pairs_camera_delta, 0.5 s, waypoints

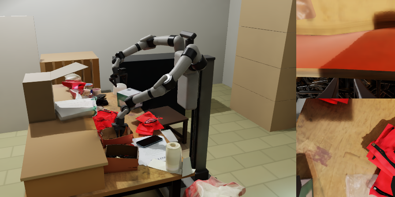R -208 -107 2086, 32 94 -7, -77 22 -60, 89. L -192 257 1791, -8 99 14, 95 4 30, 15. Camera 880, 0 -94 -34

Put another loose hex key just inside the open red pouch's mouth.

R: position x=+0 y=+0 z=+0 rotation rx=+0.0 ry=+0.1 rz=+0.0 grip=+1 | L: position x=+0 y=+5 z=+2 rotation rx=+0.1 ry=-0.2 rz=+0.1 grip=+1
